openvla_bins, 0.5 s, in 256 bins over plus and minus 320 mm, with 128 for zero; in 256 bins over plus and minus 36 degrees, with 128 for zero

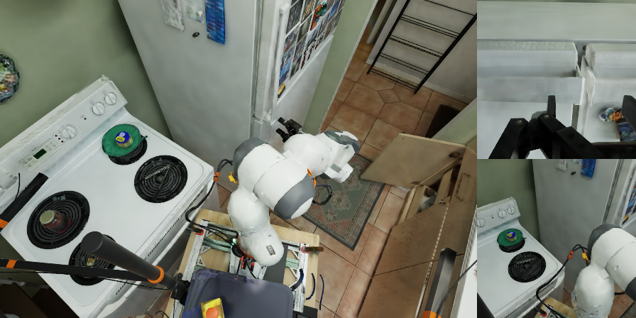R 173 -145 1098, -70 -61 37, -1 -51 -86, 71. Camera 1138, 0 -51 -86

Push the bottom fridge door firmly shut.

134 133 125 129 128 128 254
